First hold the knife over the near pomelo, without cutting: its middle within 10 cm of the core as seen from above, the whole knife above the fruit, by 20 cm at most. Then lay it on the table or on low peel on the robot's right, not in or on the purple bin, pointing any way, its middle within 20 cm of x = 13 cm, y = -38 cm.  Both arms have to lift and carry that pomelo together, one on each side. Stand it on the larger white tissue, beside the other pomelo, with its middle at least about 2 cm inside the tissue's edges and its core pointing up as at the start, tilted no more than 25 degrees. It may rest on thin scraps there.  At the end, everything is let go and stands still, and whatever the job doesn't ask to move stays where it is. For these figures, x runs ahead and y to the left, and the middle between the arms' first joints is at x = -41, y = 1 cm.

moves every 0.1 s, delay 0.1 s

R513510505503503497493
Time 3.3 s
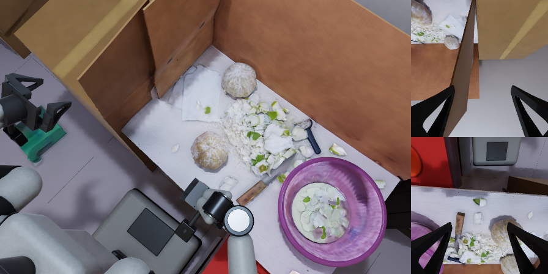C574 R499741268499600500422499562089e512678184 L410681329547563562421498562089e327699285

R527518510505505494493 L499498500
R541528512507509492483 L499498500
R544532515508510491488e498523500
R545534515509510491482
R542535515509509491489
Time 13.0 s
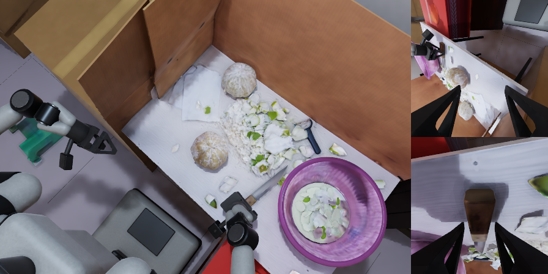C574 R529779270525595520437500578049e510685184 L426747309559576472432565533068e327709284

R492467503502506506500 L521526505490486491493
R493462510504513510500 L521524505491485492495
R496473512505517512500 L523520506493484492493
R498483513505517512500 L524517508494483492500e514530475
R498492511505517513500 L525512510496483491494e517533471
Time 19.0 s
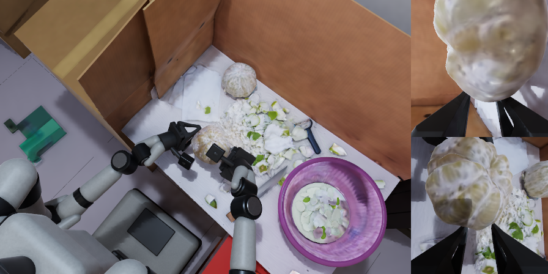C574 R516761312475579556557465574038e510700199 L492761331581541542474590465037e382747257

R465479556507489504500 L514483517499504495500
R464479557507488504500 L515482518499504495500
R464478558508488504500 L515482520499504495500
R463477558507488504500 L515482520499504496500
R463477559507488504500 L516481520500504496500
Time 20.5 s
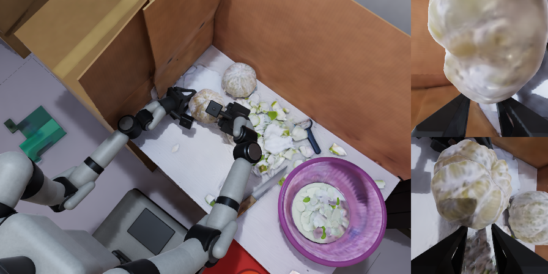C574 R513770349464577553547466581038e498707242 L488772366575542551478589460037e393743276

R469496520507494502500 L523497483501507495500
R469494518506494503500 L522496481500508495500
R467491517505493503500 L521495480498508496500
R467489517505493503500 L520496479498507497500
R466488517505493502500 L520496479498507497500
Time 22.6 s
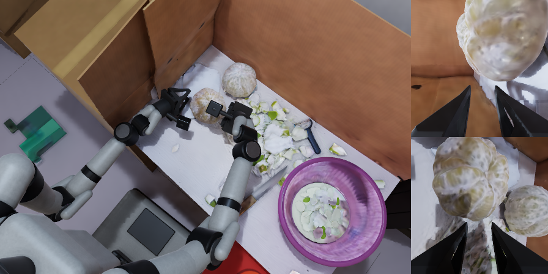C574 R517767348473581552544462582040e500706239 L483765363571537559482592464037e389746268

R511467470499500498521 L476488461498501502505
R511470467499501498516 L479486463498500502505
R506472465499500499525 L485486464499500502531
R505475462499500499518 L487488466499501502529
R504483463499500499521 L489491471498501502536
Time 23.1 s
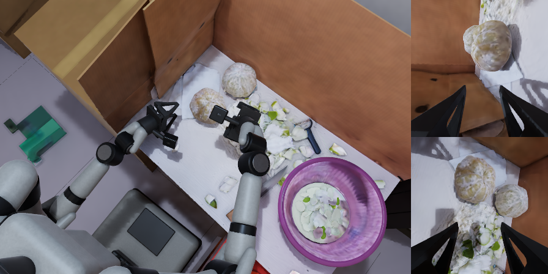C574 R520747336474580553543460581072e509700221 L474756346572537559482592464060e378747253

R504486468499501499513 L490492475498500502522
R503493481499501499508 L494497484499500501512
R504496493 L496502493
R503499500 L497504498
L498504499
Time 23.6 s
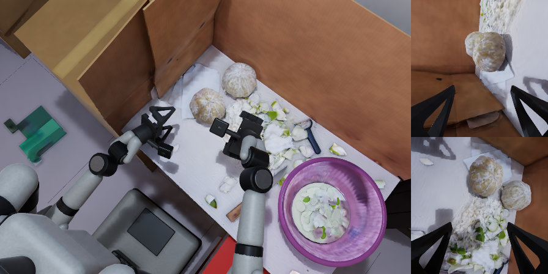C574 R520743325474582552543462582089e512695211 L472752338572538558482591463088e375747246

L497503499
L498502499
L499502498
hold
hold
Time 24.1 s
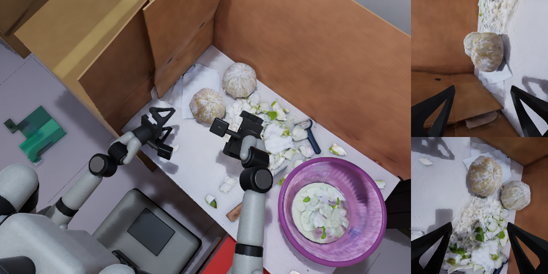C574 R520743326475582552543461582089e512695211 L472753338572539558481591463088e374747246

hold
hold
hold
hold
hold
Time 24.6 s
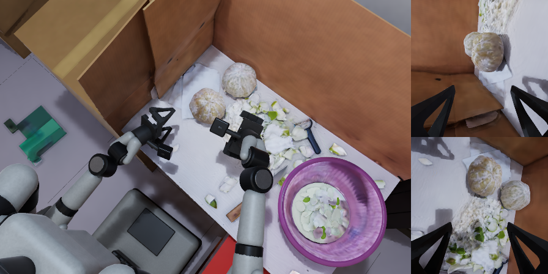C574 R520743326475581552543461582089e512695211 L472753338572539558481591463088e374747246

hold
hold
hold
hold
hold
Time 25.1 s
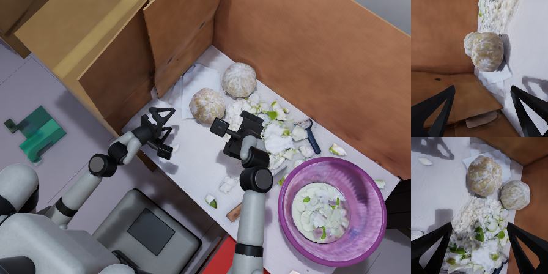C574 R521743326475581552543461582089e512695211 L471753338572539558481591463088e374747246

hold
hold
hold
hold
hold
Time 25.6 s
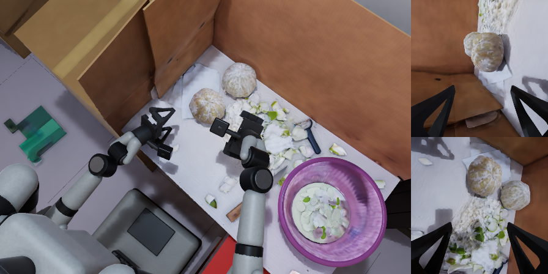C574 R521743326475581552543461582089e512695211 L471753338572539558481591463088e374747246

done
